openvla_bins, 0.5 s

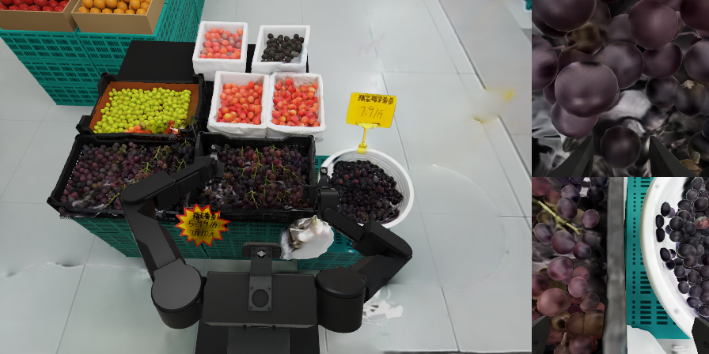R 213 62 1180, -1 -6 100, 100 3 1, 99. L -220 -15 1311, 9 21 97, 99 8 -11, 38. Camera 1181, 2 -51 -86

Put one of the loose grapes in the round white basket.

128 128 128 128 128 128 252 128 128 129 128 130 127 79
